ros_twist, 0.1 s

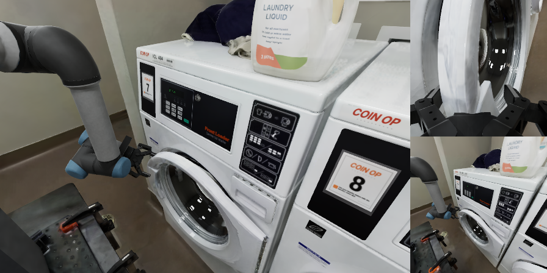R 481 211 -452, 56 -63 -54, -83 -43 -35, 85. Camera 186 -413 151, 58 58 -57, 69 -72 -3

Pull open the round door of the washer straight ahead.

twist: {linear: {x: -0.059, y: 0.000, z: 0.005}, angular: {x: 0.12, y: 0.12, z: -0.03}}
gripper: {position: 0.085}
